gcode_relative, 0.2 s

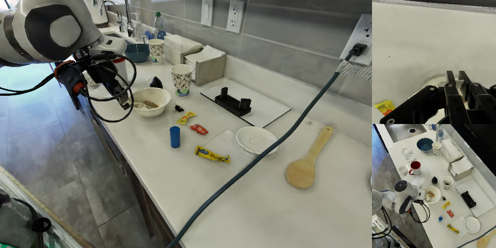R 403 30 63, 24 -8 -97, 29 96 0, 9. Camera 80 -399 393, 66 40 -64, 51 -86 0

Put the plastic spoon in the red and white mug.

G91 G1 X0.0 Y0.0 Z0.0 A0.0 B0.0 C0.0 S0.0
